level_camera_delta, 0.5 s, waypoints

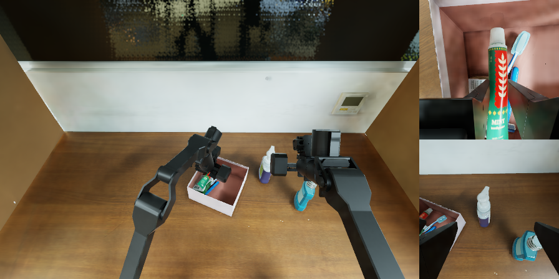R 266 529 401, 3 67 74, 100 -1 -4, 86. L 0 757 508, 13 97 20, 87 -2 -49, 16. Camera 826, 0 73 68, 100 0 0

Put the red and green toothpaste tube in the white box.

L500498500500500500512
